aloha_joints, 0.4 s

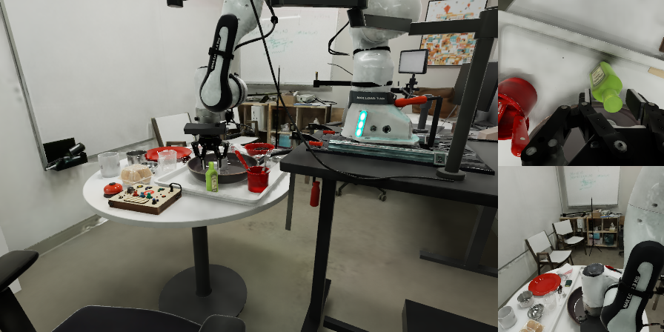R joints 29 46 -8 -125 24 169 72, 494 144 108, 0 -2 -100, 95 30 -1, 50. Camera -16 935 430, 39 -86 -33, -91 -42 0
[0.508, 0.799, -0.147, -2.173, 0.421, 2.941, 1.260, 0.56]

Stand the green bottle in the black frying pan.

[0.479, 0.798, -0.126, -2.172, 0.425, 2.951, 1.233, 0.56]
